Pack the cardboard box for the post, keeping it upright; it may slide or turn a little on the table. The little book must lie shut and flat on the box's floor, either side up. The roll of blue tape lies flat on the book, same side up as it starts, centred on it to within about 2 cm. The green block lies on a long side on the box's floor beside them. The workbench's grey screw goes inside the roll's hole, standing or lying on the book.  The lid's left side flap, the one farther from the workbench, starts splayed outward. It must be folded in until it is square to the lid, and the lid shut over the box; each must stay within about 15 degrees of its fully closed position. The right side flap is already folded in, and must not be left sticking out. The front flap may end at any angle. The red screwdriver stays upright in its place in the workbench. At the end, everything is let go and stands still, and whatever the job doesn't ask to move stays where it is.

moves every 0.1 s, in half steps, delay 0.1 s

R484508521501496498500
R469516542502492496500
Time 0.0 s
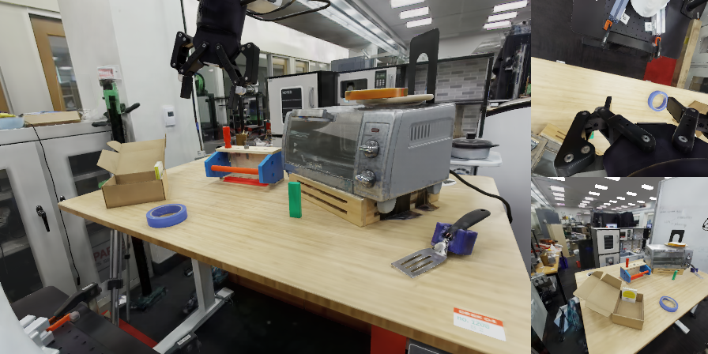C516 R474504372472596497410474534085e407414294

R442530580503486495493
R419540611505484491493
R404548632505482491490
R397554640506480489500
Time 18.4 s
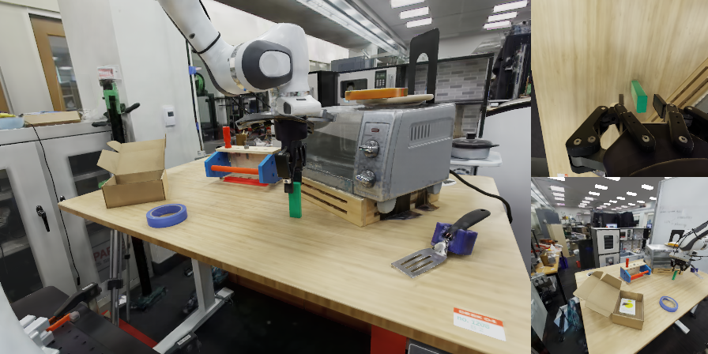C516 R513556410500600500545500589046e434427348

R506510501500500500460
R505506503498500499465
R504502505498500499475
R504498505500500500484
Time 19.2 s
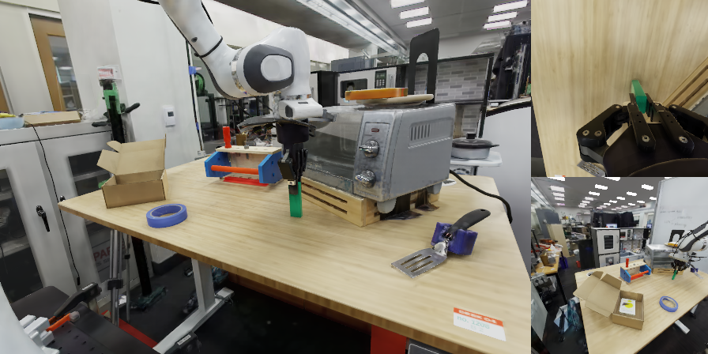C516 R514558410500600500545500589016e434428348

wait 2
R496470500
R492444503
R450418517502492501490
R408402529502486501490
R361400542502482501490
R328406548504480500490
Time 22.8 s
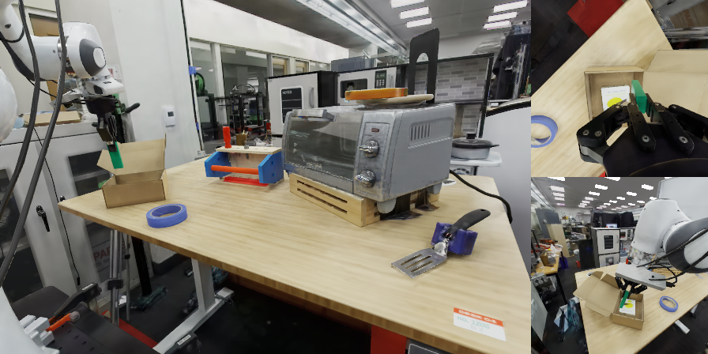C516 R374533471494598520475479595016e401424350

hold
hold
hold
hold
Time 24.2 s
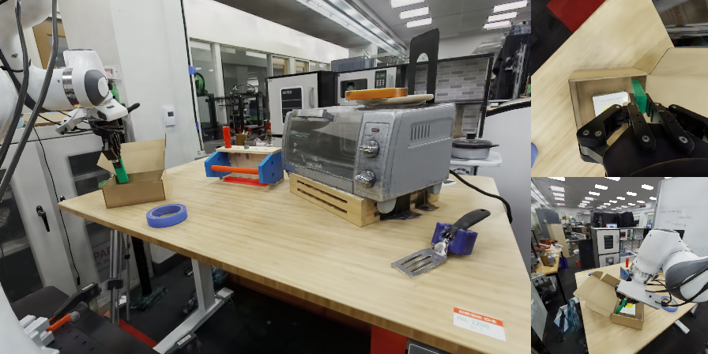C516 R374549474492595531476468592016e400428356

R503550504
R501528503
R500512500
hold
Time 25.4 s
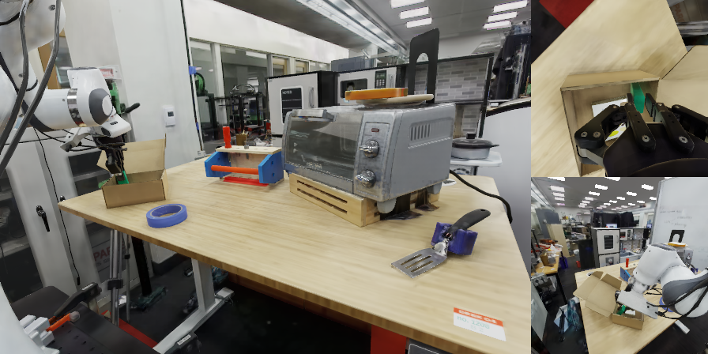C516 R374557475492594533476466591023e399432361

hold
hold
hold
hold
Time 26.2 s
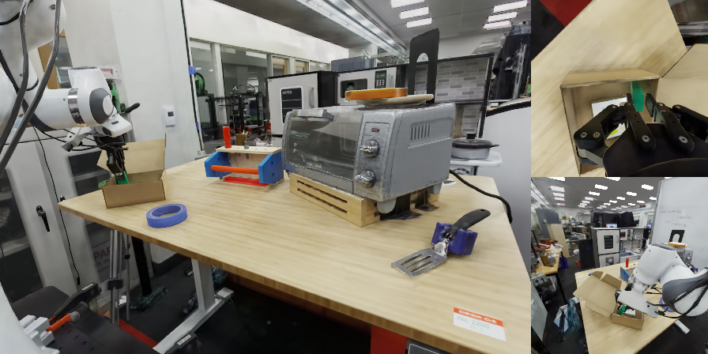C516 R374557474492594532476467591030e399432361

R503512468476500494507
R505514469476500494512
R504516471476500494506
R503522472474500493512
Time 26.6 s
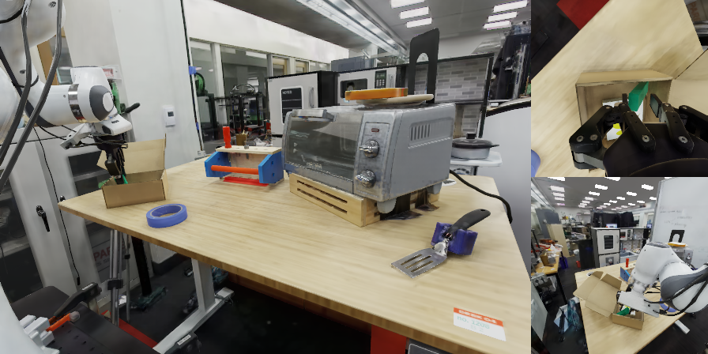C516 R375559470495597522475478594043e399432361

R504526475474500493507
R503532481474502493510
R503540486474502493500
R501546489475502491505
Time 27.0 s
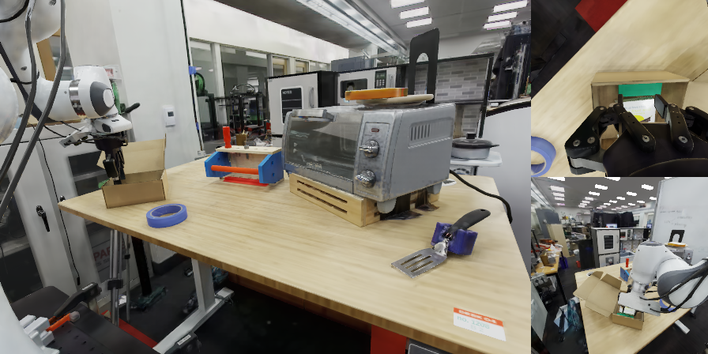C516 R376561465497599510475489596055e399432361

R502548492477502492500
R500540500483502493500
R498530504489500494500
R499520506493500496500
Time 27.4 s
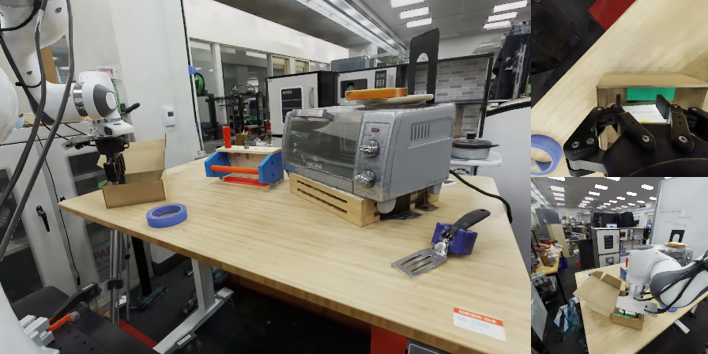C516 R377565463498600502474497597056e398435364

R497514505496500495500
R498512504496500495500
R498512504496500495500
R500512504
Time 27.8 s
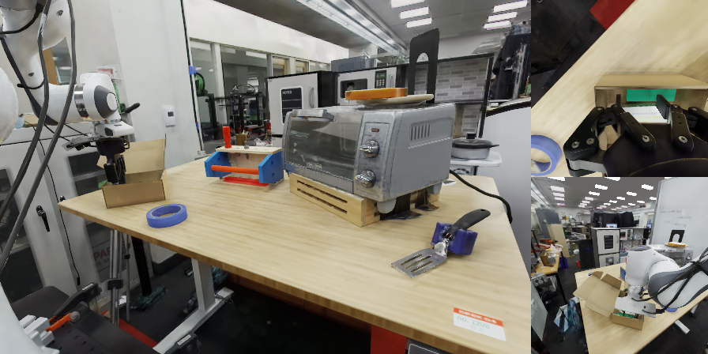C516 R376566463499600501474499597056e398436365

R502510505
R503508504
R504502502
hold
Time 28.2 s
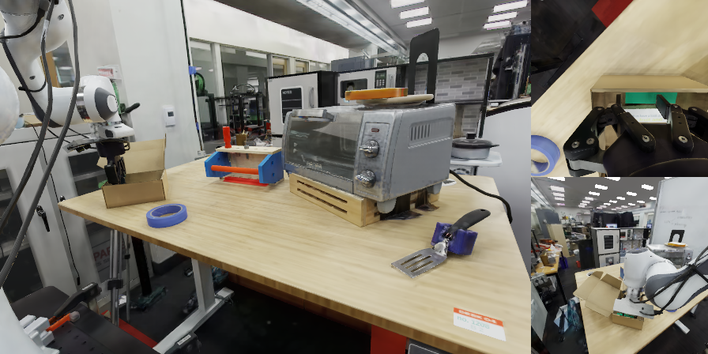C516 R376567464500600500474500596056e397437366

R501496498
R501496498
R499498497
R500498496
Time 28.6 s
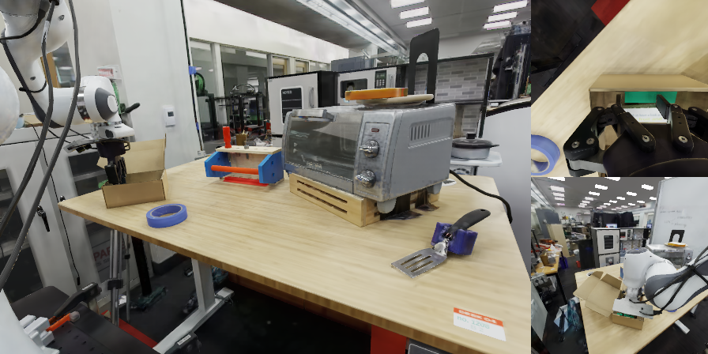C516 R377567464501600500474500597056e397437367

R500498496
R500498496
R500498496
R500498496
R500498496
R502498496
R502498496
R502498496
R502498496
R502498496
R501472498
R501446498
R502400496
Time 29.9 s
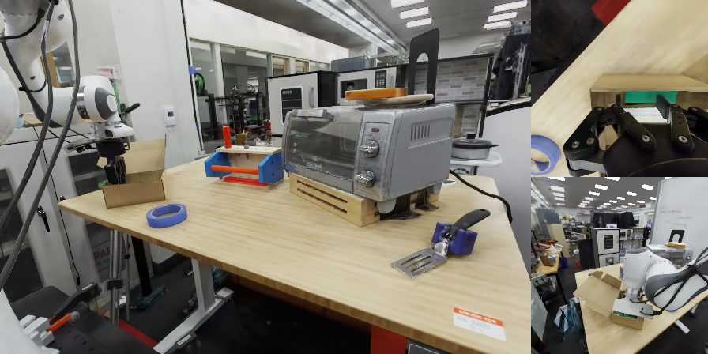C516 R377566464501600500475500597056e397436365

R503366495
R536376467500486500500
R570402440499474502500
R604460410499460502495
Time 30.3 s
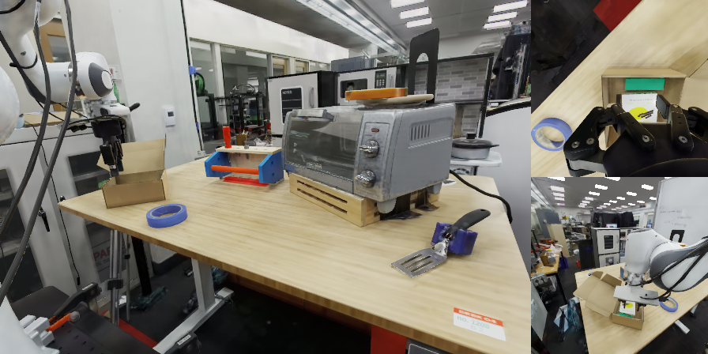C516 R378550463501600500473500596056e399430358

R625506390499452502495
R632534382499446502494
R630544385503444504500
R626542388504444505495
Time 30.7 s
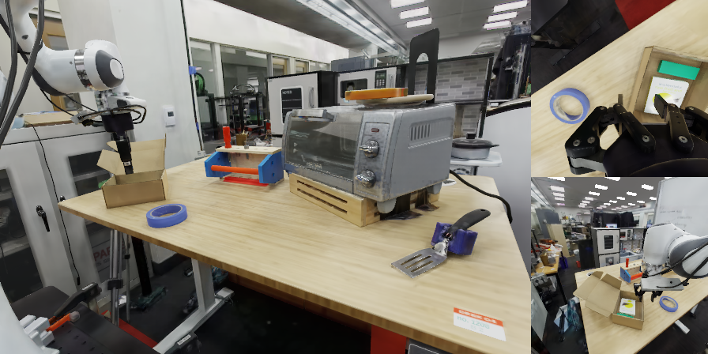C516 R399550446502600497450504587049e405422347

R625538390507444504500
R610542402507448504495
R596548415507454504500
R562552447507466504500
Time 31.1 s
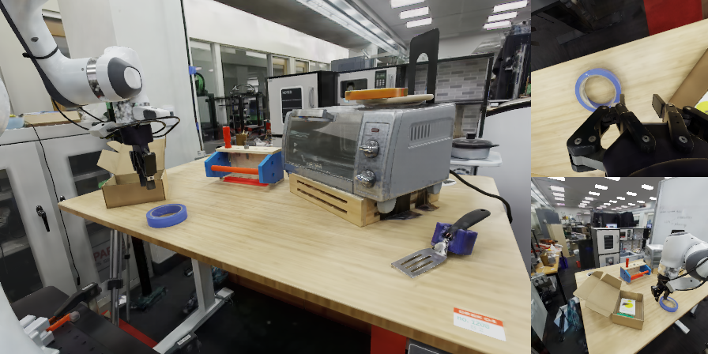C516 R417558429501600496431503572045e410419340

R534556475508478502500
R512538499508486502500
R502524513508492502500
R502514522506494501500
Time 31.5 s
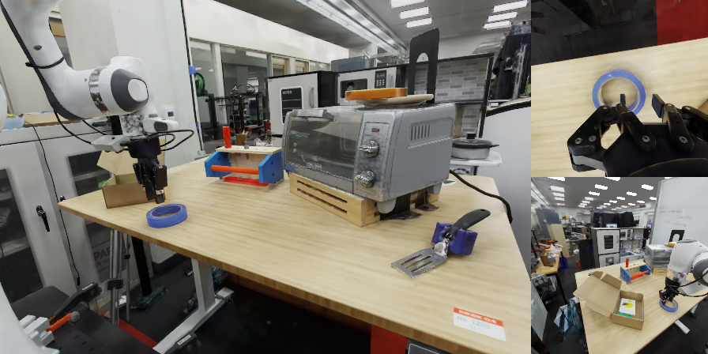C516 R421563423501600497425503566044e411419339

R503510524505494503500
R503508524505496503500
R503508524505496503500
R503508520
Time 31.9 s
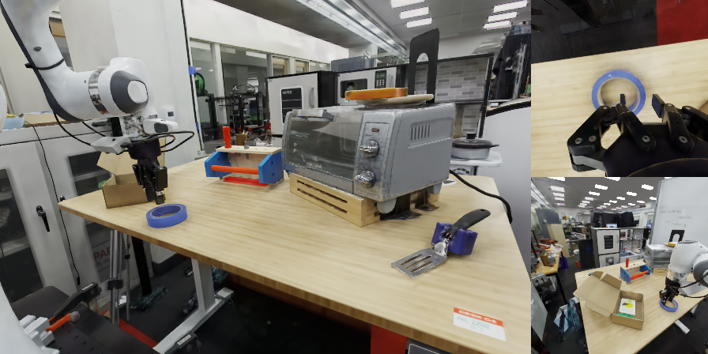C516 R421563424501600498425502566044e411419339

R502508517
R502506513
R500502509
R500500504
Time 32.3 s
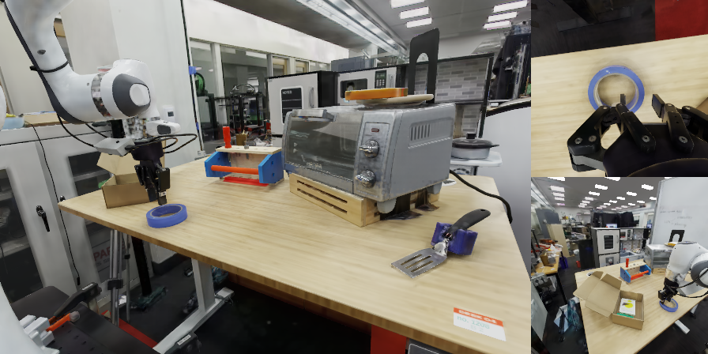C516 R421565426500600500424500565044e411419341

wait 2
R499498497
R499498497
R499498497
R499498497
R499498497
R499498497
R499498497
R499498497
R499498497
R499498497
R499498497
R499498497
R496514498
R494528499
R492542498
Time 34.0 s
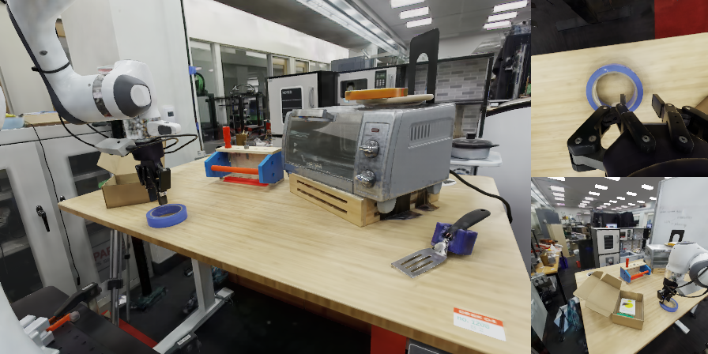C516 R421565426500600500424500565044e411420342

R492554503
R495546504
R497534505
R498522508
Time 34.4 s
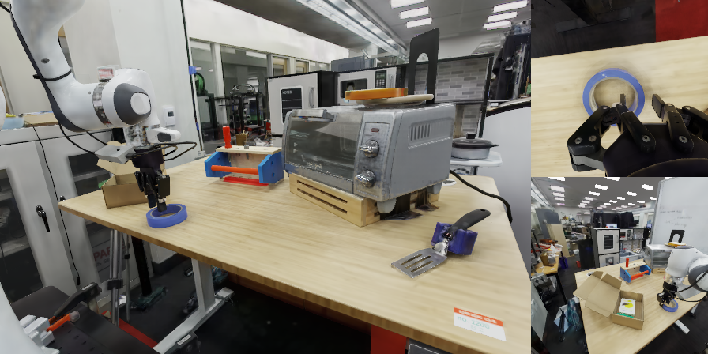C516 R420570425500600499424501565044e411421345

R500512509
R499508511503500499460
R498508508503500499460
R499508506501500498460
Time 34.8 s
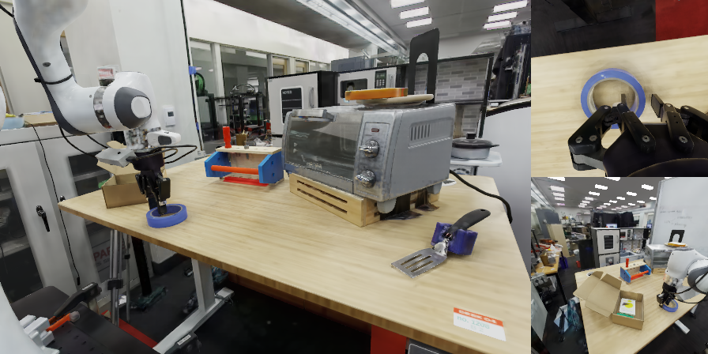C516 R420571426500600500424500565032e411422346

R498506504500500500469
R499502502500500500478
R499500502500500500485
R499500502500500500485
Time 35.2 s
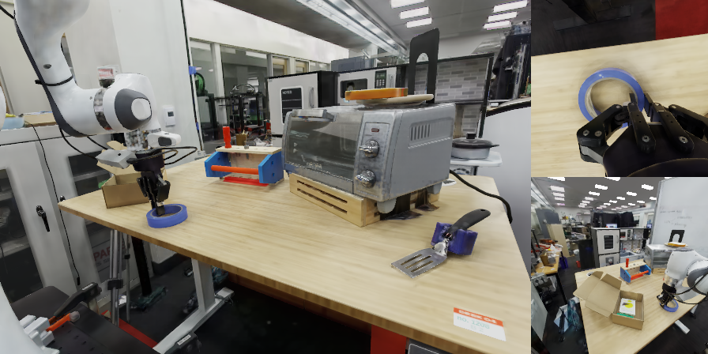C516 R420572427500600500424500564015e411422346

R499500502500500500486
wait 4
R500472500
R500444500
R492396507498498499490
R486352509498494499490
R457350543498480499490
R432366570498468499490
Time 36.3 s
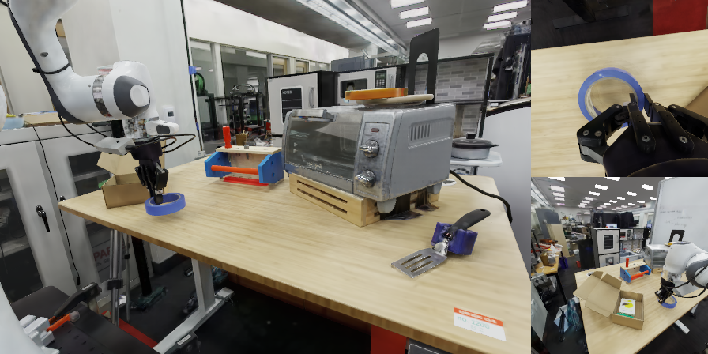C516 R418562431499600501422499563015e411420343

R409412597496454498490
R401456615495446497490
R401486629494442495490
R406504641494442495490
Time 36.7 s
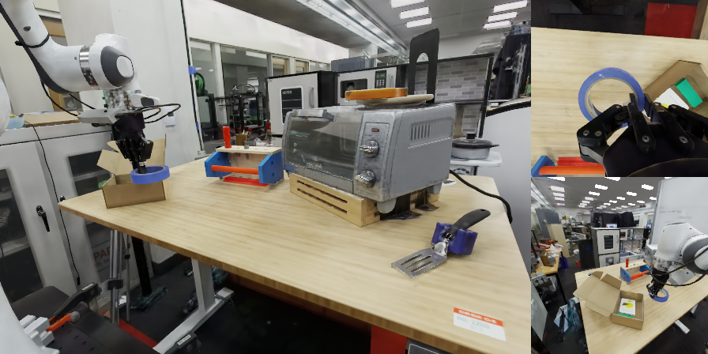C516 R403547445498600503412497547015e408420342

R413510640494444495490
R421508639494446495490
R442504614494456495490
R461498592494464495490
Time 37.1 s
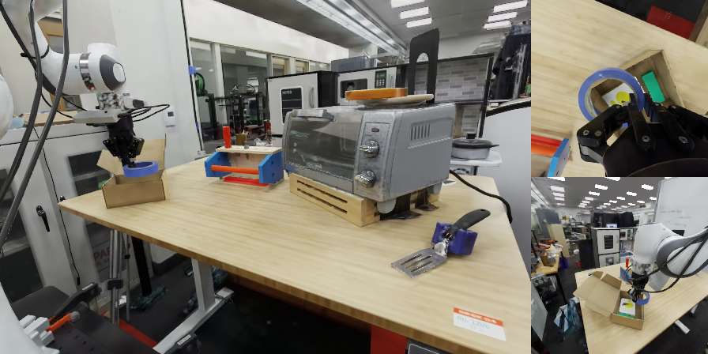C516 R384548466498600502402498520015e404429358

R487494559494476495490
R506490532496484495490
R517488516496490495490
R521486504497492494490
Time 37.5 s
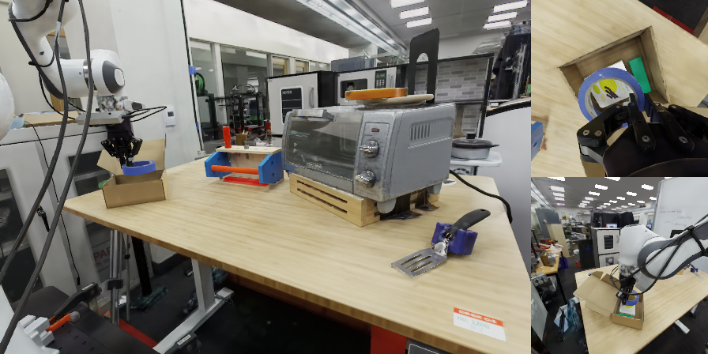C516 R380550474498600501401498512015e402435365

R522484498497494494490
R522484496497494494490
R518486496497496496490
R515490497
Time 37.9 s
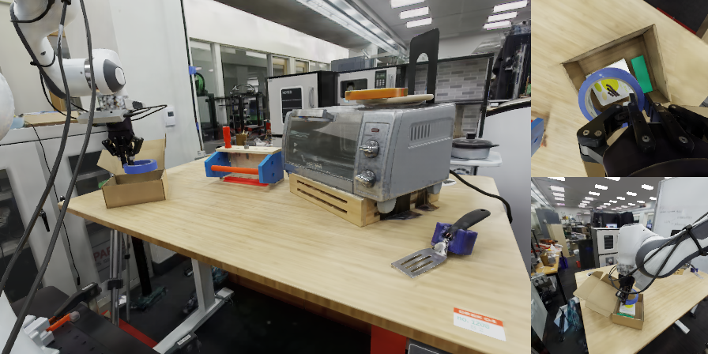C516 R381548474500600500400500510015e402436366

R511494497
R505496496
R500496496
R496496495
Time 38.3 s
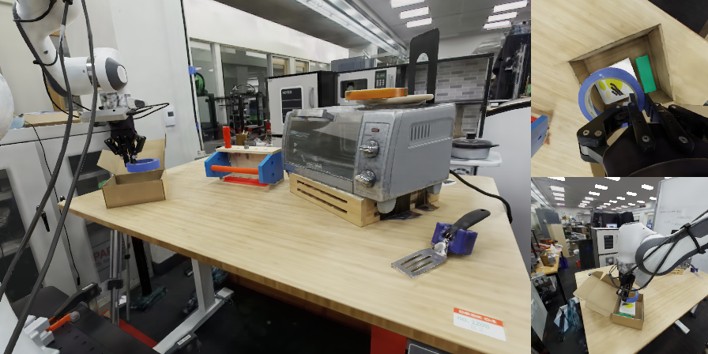C516 R383548474500600500400500509015e402436366

R497496496
R498496495
R500498496
R502498496
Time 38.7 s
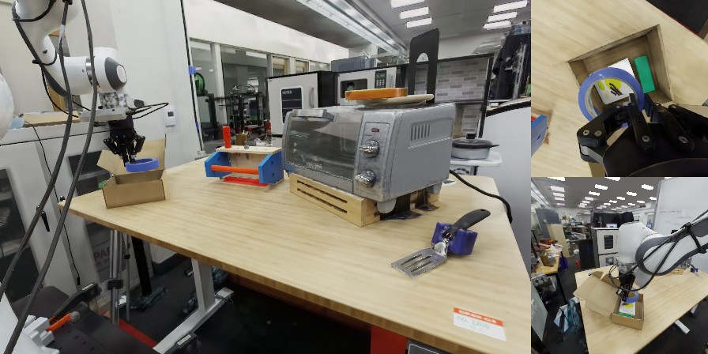C516 R382548474500600500400500509015e402436365

R502500496
R500502496
R500502496
R500502496
hold
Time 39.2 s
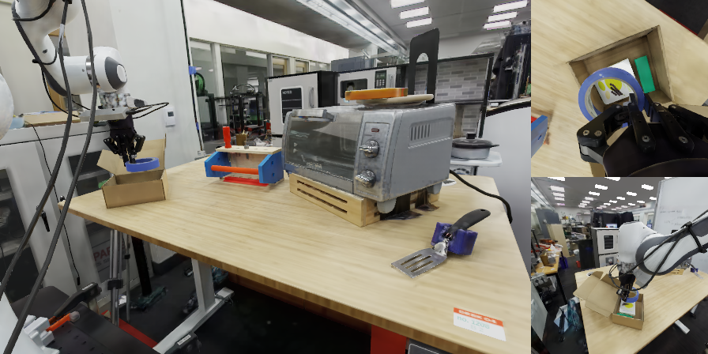C516 R383548474500600500400500509015e403435365

hold
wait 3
R498522504
R496544503
R495574504
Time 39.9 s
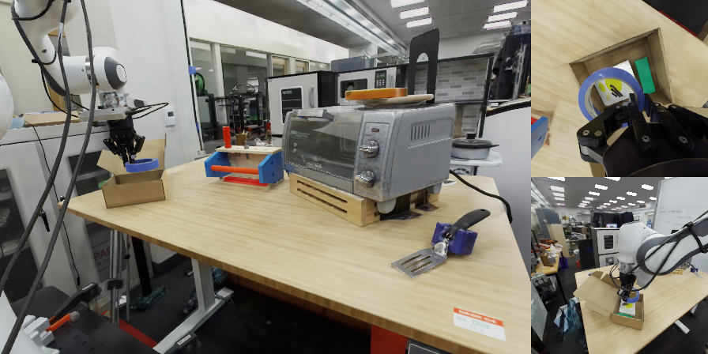C516 R383549472500600499400500509015e402436365

R494598508
R494600512
R494594515
R497576519
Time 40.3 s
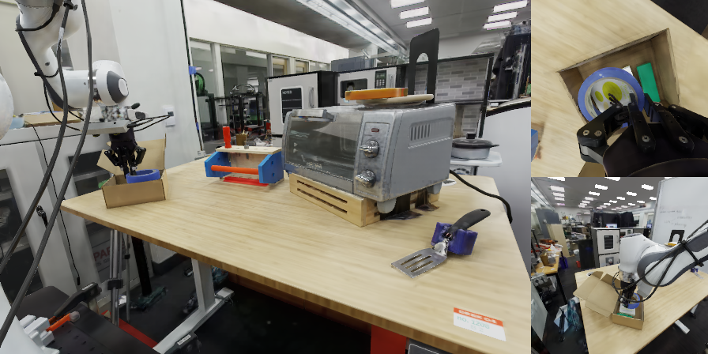C516 R382560471500600498400500509015e402438368

R496562521
R498542521
R499528520
R499518520
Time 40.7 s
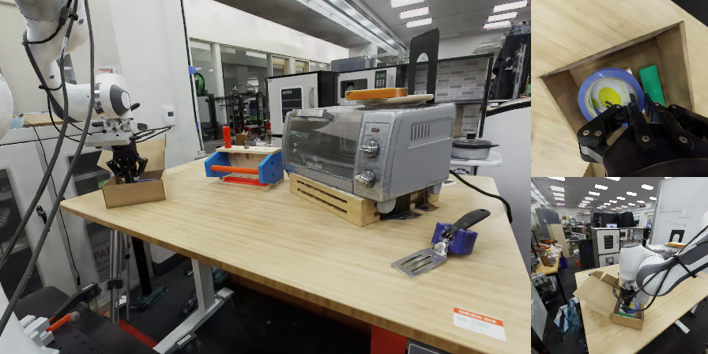C516 R382566471499600498400500508015e402441370

R501514521
R501514521
R499514520
R500514518504500497514
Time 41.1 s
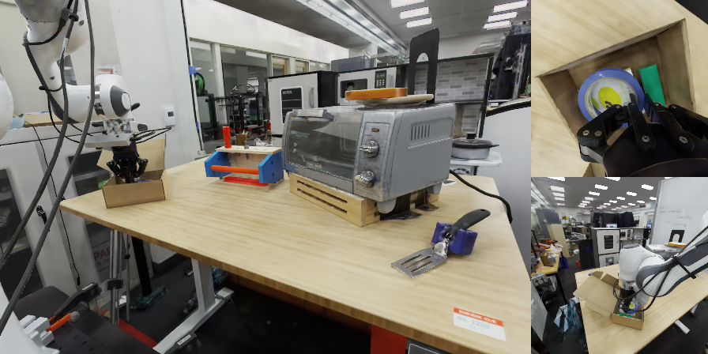C516 R382567471499600499400500509015e402441371

R499512515501500498514
R498508512501500498514
R498504508500500500507
hold
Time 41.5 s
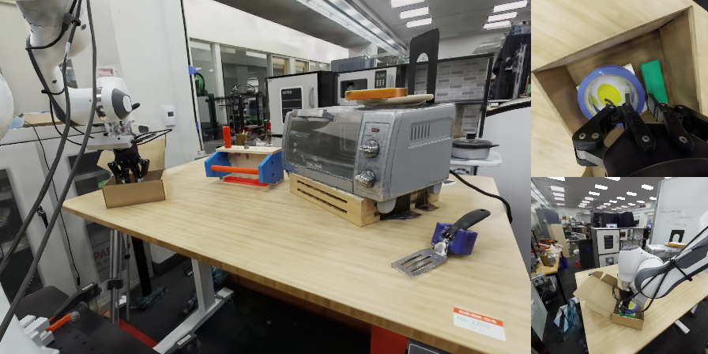C516 R382568474500600500400500509029e402443372

hold
R499498497
R500498496
R500498496
R500498496
R500498496
R500498496
R500498496
R500498496
R500498496
R500498496
R500498496
R500498496
R500498496
R499498497
R499498497
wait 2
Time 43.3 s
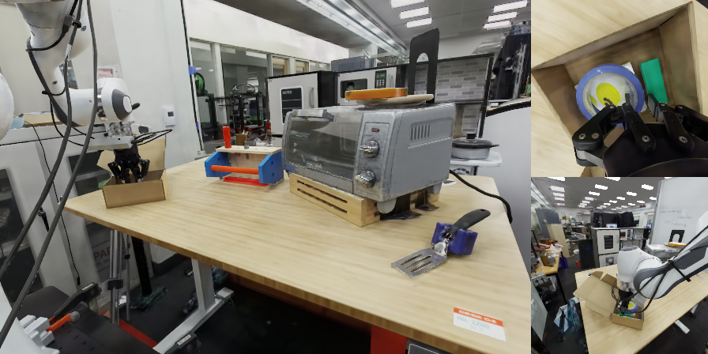C516 R382568474500600500400500509030e402443372

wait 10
R501470498
R501440498
R507388499503502499500
R513346500
R561348505513510496500
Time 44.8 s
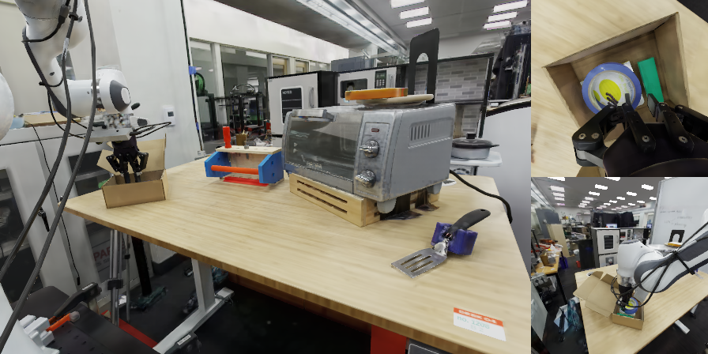C516 R382560474500600500400500509030e402439369

R607364511523518491500
R656402512531528489500
R681434511536532487500
R691458519540534485500
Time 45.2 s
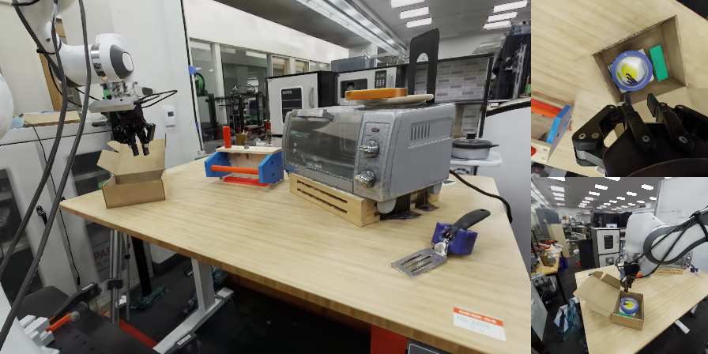C516 R401537477504599512402502519030e406430358

R689470522540534485500
R684478533540532485500
R680484540539530486500
R678494552536528487500
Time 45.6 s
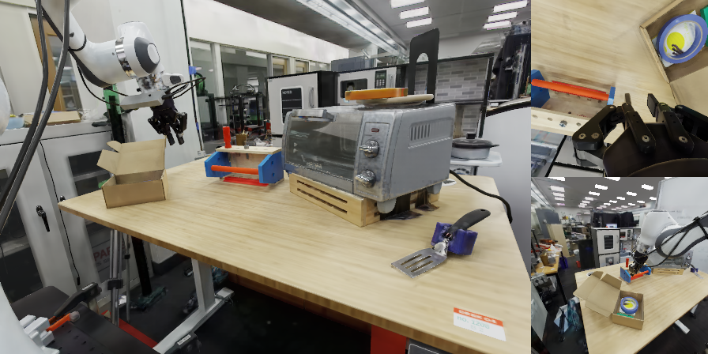C516 R430532480515595528406504535030e411426354

R679502560535526489500
R678512570533526488507
R679522580533524488507
R665526586529522488507
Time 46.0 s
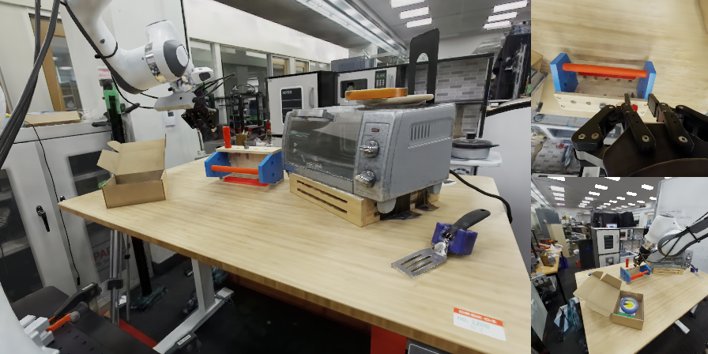C516 R454531484522590538411502546034e415428355

R650528590527518487500
R607536581521514491500
R571546571517508493500
R535538559513504496500
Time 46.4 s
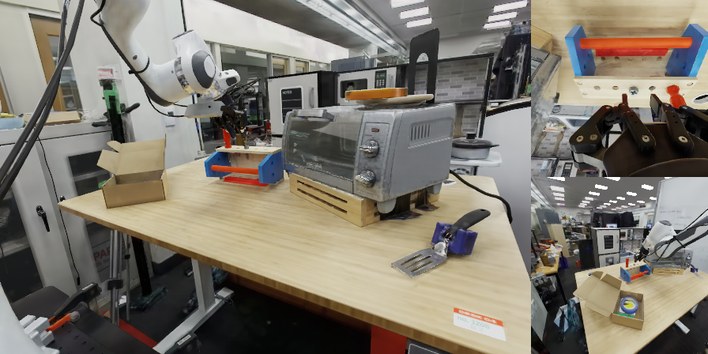C516 R477534491531584544416502555038e420434363

R516528547510502498500
R506516539508502497500
R505508534507502499500
R505506530507502499500
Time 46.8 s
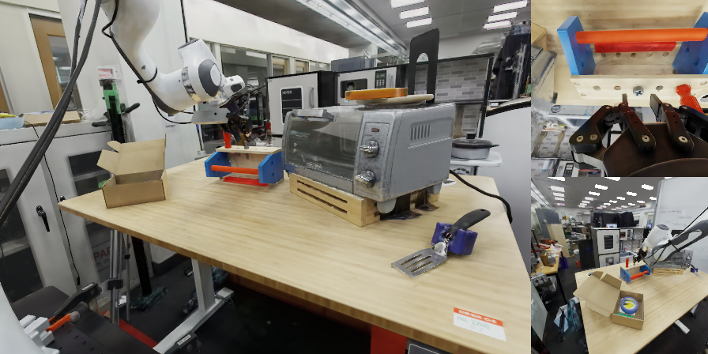C516 R478537493531583545417501555038e421437366

R504508527507500499500
R503510524
R502512517
R502508510
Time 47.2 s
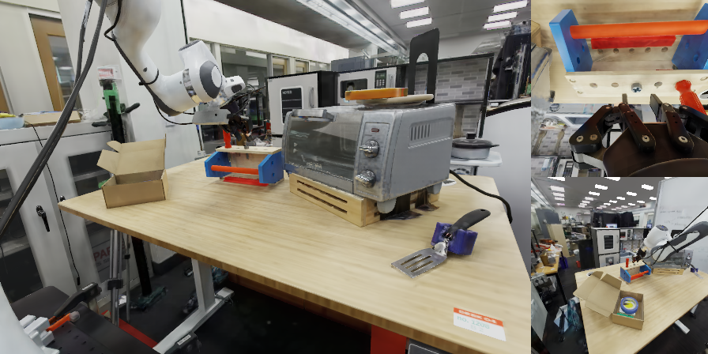C516 R479537496532582547417500556038e422439368

R502502505
R500496500
R499494497
R497494496
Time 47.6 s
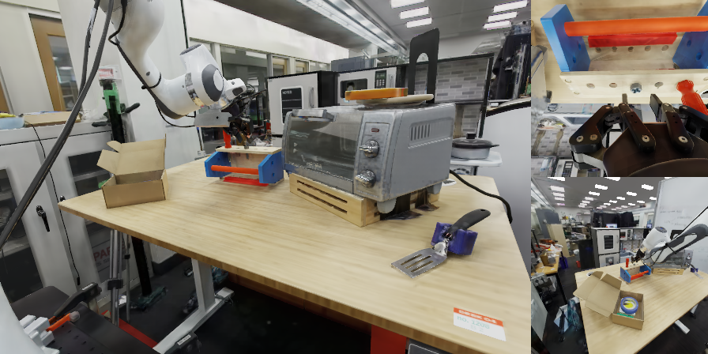C516 R479538497532582548417500555038e422440369

R496496495
R497498494
R498498495
R498498495
R498498495
R498498495
R498498495
R498498495
R498498495
R499500493
R499500493
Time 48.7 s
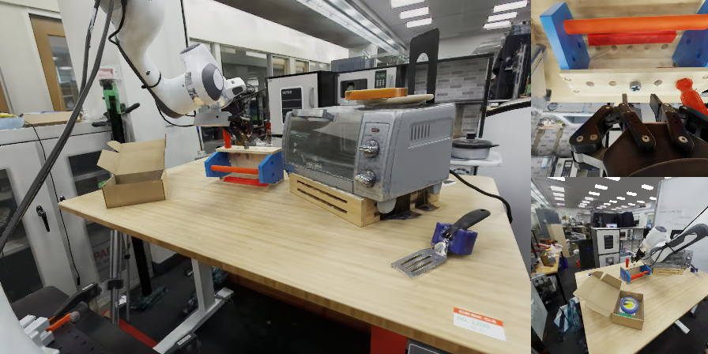C516 R479537498532581548417500555038e422440369

R498502495
R498500495
hold
hold
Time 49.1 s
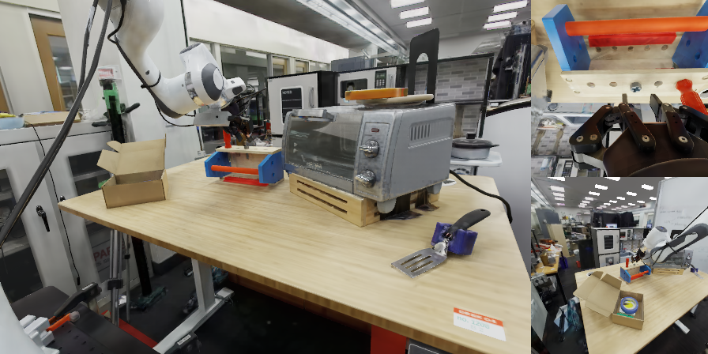C516 R479537497532582548417500555038e422440368

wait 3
R503512504
R504524505
R508534506
R511540510
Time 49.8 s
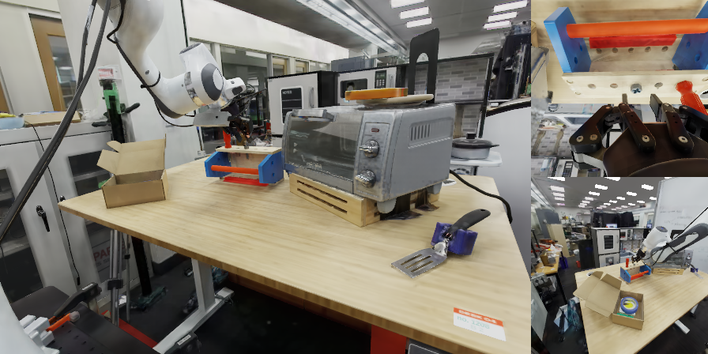C516 R479539496531582548417500555038e422440368

R511536513
R510526516
R509516518
R508510520
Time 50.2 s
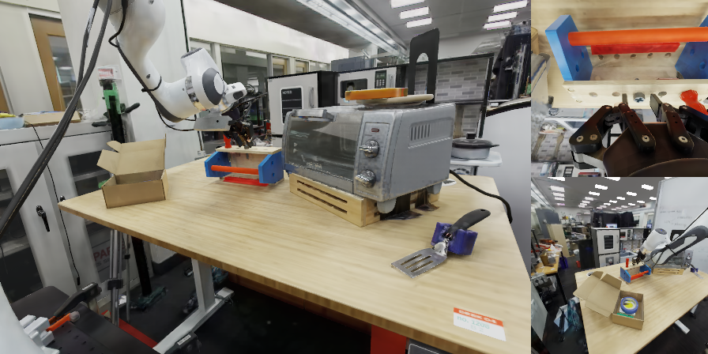C516 R479542495531583546417501556038e423441369

R508508520
R508508520
R508508520
R509506518
R506504514503500499462
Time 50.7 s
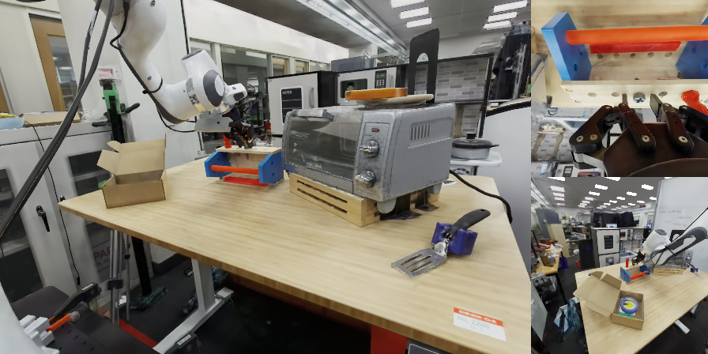C516 R480543496532582547417500555038e423442370

R503502508500500500462
R500500504500502500465
R498502499497502501475
R498502495497502501482
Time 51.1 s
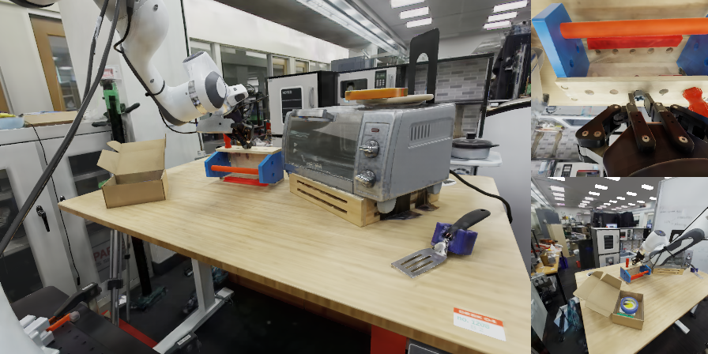C516 R480543498532581548416500555019e423443371

R498502495497502501482
R498502495497502501482
R498502495
R498502495
R498502495
R498502495
R498478495
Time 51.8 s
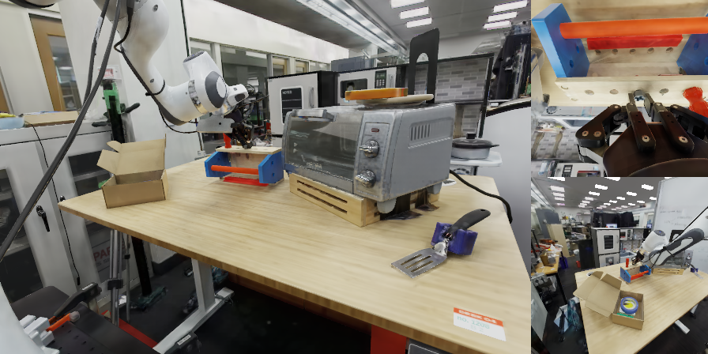C516 R480543498532582548417500555019e423443371

R498454495
R498426495
R498402495
R473404486496496503490
